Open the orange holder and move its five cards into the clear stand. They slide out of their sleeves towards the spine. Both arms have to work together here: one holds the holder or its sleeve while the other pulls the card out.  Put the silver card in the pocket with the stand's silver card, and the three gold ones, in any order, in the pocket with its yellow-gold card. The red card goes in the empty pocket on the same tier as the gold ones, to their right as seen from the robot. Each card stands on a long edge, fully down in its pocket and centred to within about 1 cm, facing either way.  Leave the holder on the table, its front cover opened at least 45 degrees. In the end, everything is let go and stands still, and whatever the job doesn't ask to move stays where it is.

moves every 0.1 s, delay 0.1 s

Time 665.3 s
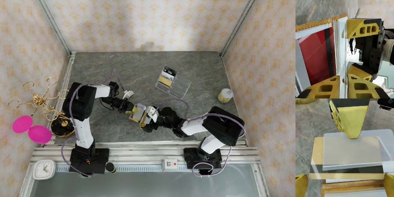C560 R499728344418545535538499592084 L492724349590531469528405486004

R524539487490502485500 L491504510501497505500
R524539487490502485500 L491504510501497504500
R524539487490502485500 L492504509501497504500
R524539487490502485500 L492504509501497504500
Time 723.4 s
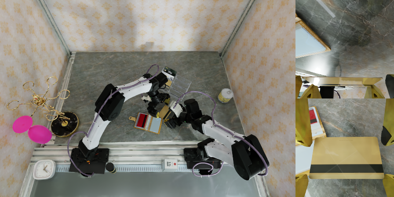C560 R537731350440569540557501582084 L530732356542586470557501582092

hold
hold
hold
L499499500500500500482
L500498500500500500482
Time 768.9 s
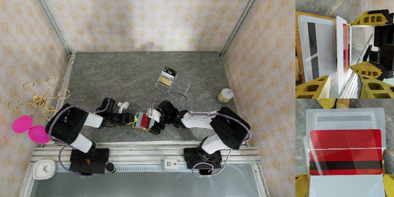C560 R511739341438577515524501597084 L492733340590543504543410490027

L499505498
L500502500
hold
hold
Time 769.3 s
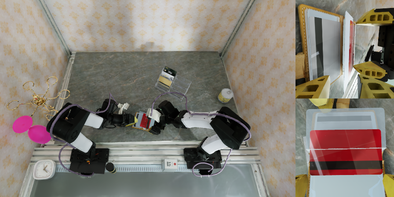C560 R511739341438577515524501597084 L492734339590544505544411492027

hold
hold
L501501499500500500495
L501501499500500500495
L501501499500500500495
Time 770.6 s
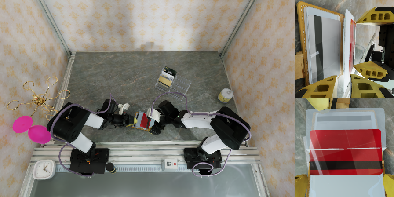C560 R511739341438577515525501597084 L492735339590544504544411492008

L500500500500500500495
L500499500500500500495
L500499500500500500495
hold
R502500499499500499490 L500500500500500500509
R505500498499500497490
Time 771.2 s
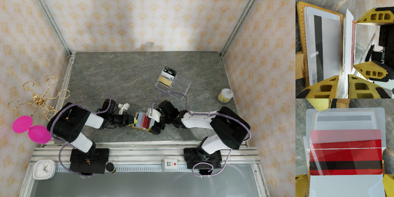C560 R511739341438577515525501597084 L492735339590544504544411492005

R508500498499500496490 L499499500
R510501497498500495490 L499500501
R512501497498500494490 L498500501
R512501498498500494490
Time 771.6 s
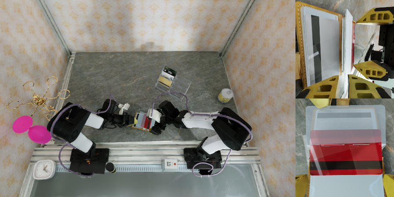C560 R512739340440578515525501597084 L492734338590543504544410491005

R512500498499500495490
R511499498499499496490
R508499499500499496490
R508499499500499497490 L498501501
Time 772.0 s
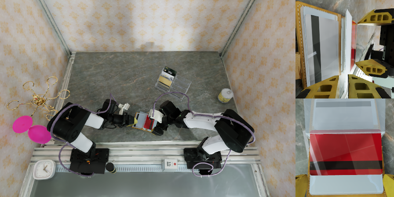C560 R516739339443581514526501597084 L492734338590543503544410491005

R508498499500499497490 L498501501
R507498499
R506499499
R503500499
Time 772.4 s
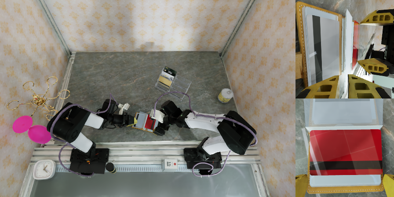C560 R518739339445582514526500597084 L492734338590544504544411491005

R502501499
R502501499
hold
hold
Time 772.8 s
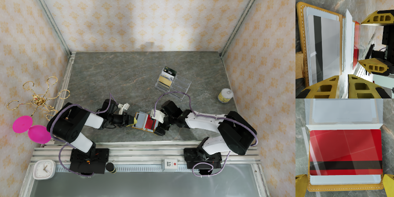C560 R518739339446583514525500597084 L492735338590544504544411491005

hold
hold
hold
hold
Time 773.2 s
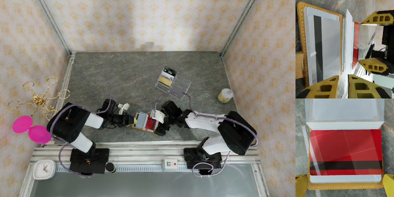C560 R519739338446583514525500597084 L492735338590544504544411491005

R502493501
R505488501499501500490
R509484501499503500490 L502497500501500502500
R509483501499503500490 L505494499502500505500
R511485502499504499490 L509490498503500510500
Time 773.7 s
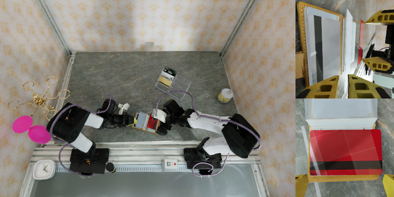C560 R522736339447583515527500596084 L492734338589546504546411492005

R513488503498505498490 L513486499505500514500
R515490506498506497490 L514487498505500516500
R517490509498507497490 L512490499505499518500
R520490512498509497490 L510495498504498520500
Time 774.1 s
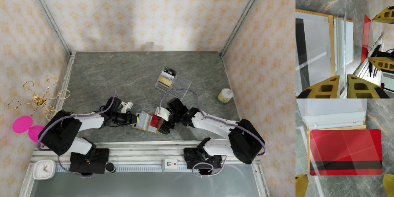C560 R526733340449584517532501595084 L496730338582556505556418488004

R521491514498510496490 L509495498505499521500
R522492516498511496490 L509496498506499520500
R520493516498510496490 L507496499506498518500
R517494514499509496490 L506497500505498515500
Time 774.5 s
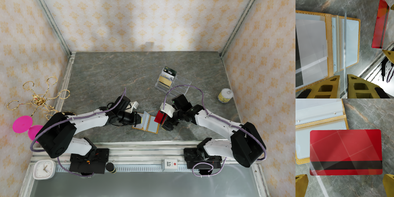C560 R533731344454586520543502590084 L499729337568573507573433484004

R514495511499507497490 L505497502504498512500
R511496509499505497490 L506498502503498510500
R510496509499505498490 L507499502502498508500
R507496509500504498490 L508500502502498507500
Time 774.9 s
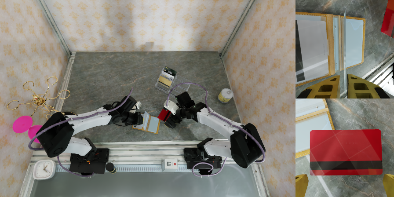C560 R538731348458588522550502586084 L500728336558581510581445481004

R506497509500504498490 L508500502502498505500
R506497509500504498490 L509499502502498505500
R507497509500504498490 L509499502502498504500
R505498508500503499490 L509499502501498503500
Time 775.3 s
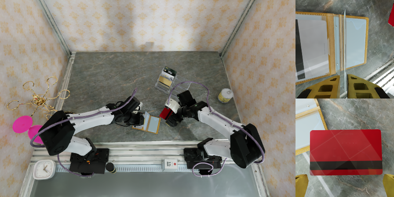C560 R540730349461589524554501584084 L500729336552585511585451480004

R502499506 L508499502
R500499504 L507500502
R499499503 L507500502
R499499503 L507500502
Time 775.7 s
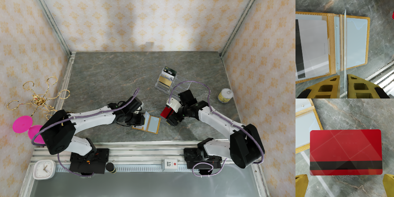C560 R541730350461589525555501583084 L501729336549586511586453481004

R499499503 L507499502
R499499503 L506499503
R499500502 L505498503
L504497503
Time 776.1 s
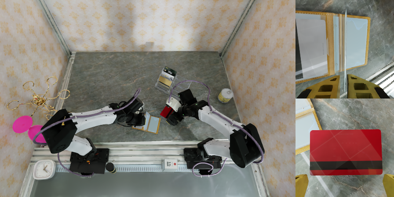C560 R541730351461589525555501583084 L501729336548587511587454482004

L503497503
L503497503
L503497503
L503497502
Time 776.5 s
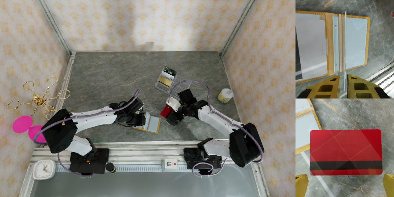C560 R541730351462589525556501583084 L502729336549587512587454482004

L502498501
hold
hold
hold
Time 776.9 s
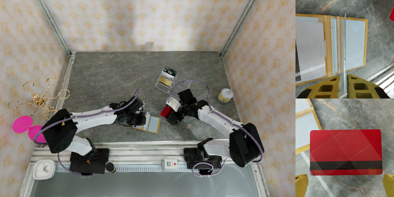C560 R541730351462589525556501583084 L502729336549586512586453482004

L505503498500501500520
L509506497500501500520
L515505495500501500511
L519502495
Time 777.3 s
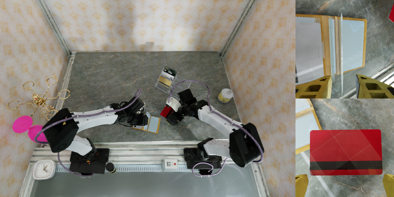C560 R541730351462589525556501583084 L504730336549586512586453481023

L523498496
L525496497
L524501497
L522505496
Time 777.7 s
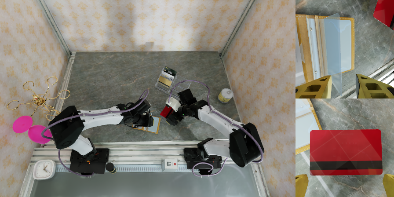C560 R541730351462589525556501583084 L511729335550586512586452480023

L518511497
L517514497
L513515498
L511515499
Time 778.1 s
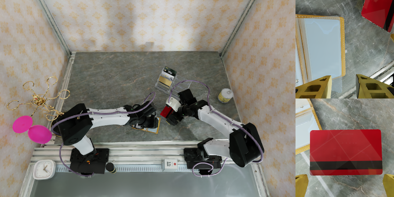C560 R541730351462589525556501583084 L518732334550586511586453480023

L507512500
L505510500
L499503501
L495498501
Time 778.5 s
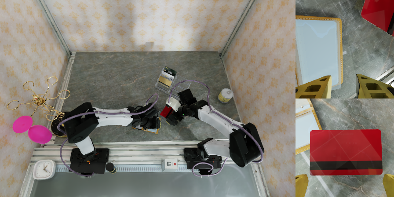C560 R541730351462589525556501583084 L520735334550586512586452481023

L488488504
L484478506
L485479504
L488482502
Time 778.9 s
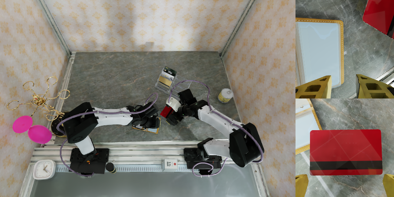C560 R541730351462589525556501583084 L519733335550586513586453482023

L490491497
L490497496499502503500
L490496496
L491496497
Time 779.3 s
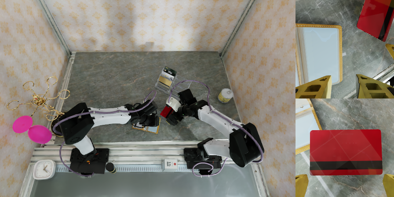C560 R541730351462589525556501583084 L518731336550586514586453482023

L493495498
L496496499
L498498498
L500500498
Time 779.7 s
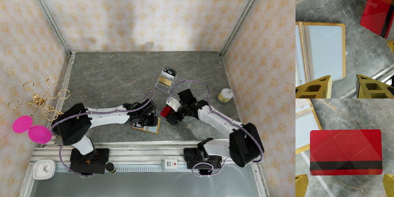C560 R541730351462589525556501583084 L516730336549586513587454481023

hold
hold
hold
hold
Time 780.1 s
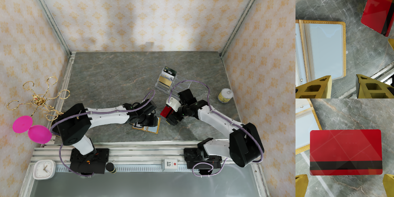C560 R541730351462589525556501583084 L516730335549587512587454481023

L493496504496496500540
L486493507492492501540
L484492512487487501540
L486492512484485502530
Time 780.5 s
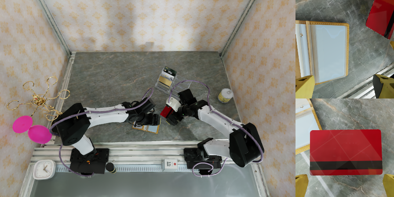C560 R541730351462589525556501583084 L514729337548587511587454485067

L491497511480483503521
L495503510478481504506
L497511509475480506500
L497519508473480508500
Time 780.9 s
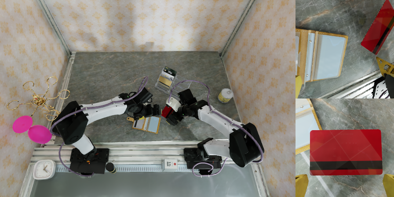C560 R541730351462589525556501583084 L513722345549587507587451509092

L497521507472479508500
L498519507472479508500
L498518507472479508500
L499517507471479508500
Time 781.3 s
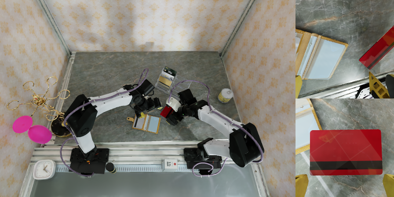C560 R541730351462589525556501583084 L514723350546589498585457531092

L499518506471479508500
L500519504470479508500
L501520502470479508500
L502520501470479509500
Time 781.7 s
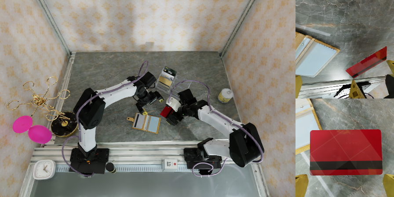C560 R541730351462589525556501583084 L517723357546588489577466554092

L505520499471480509500
L508521497473481509500
L510522494475484508500
L510523492477486508500
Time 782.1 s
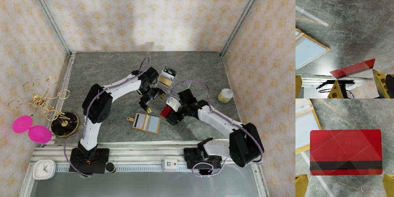C560 R541730351462589525556501583084 L521723361547586481567479571092

L508522491480488508500
L507522490483491507500
L505522488485493507500
L505523488486494507500
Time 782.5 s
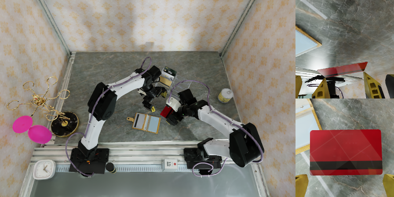C560 R541730351462589525556501583084 L525724363549584477560487579092

L505524488487495507500
L506524487487496507500
L506524486487496507500
L504523485488497507500
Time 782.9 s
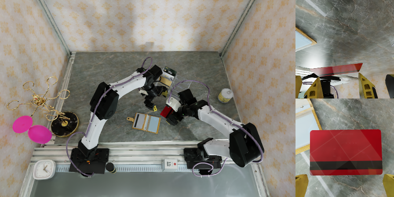C560 R541730351462589525556501583084 L527724364550584476556490582092

L501523485489498507500
L499523485490499507500
L498523486490499506500
L498523485490499506500
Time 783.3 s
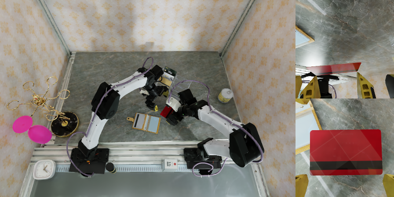C560 R541730351462589525556501583084 L528724364550583476555491583092

L498524486490499506500
L498521487492499506500
L498514490494500504500
L498504495497500502500
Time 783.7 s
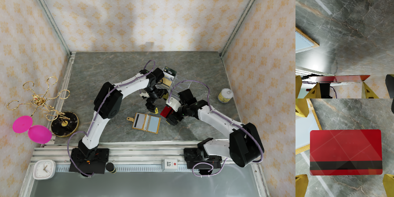C560 R541730351462589525556501583084 L528730361546583470555500583092

L498500498
hold
hold
hold
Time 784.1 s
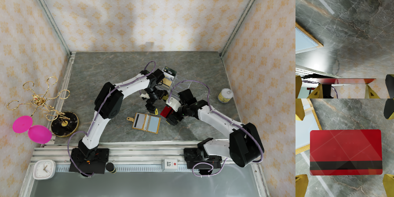C560 R541730351462589525556501583084 L528730360545583468555502583092

hold
L502501500
L504502499
L506503498
L508504497
L510504496
L511503497
L512502497
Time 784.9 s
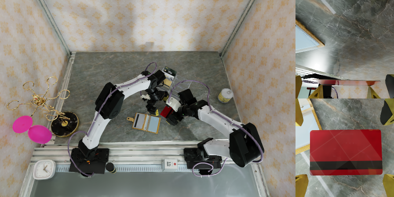C560 R541730351462589525556501583084 L529731358544583467555503583092

L513501498503500498500
L512500499503500498500
L510500501503500498500
L507500503503500498500
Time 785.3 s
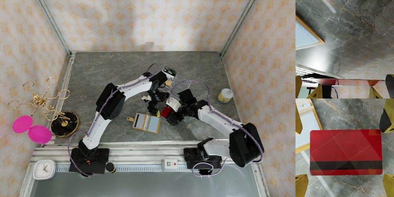C560 R541730351462589524556501583084 L531731357544583467555504583092

L506500504503500498500
L506500504503500498500
L506500504503500498500
L505501503503500498500
